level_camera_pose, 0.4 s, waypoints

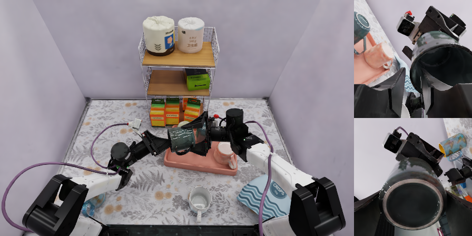R 33 589 394, -95 23 22, 11 89 -44, 87. L -24 626 398, 83 -16 54, 14 -87 -48, 26. Camera 862, 0 77 64, 100 0 0
R508647348405523522511589456087 L494656350583484554514413452026

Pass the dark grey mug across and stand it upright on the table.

R508647348405523521512589456047 L494655351582483555514413453001
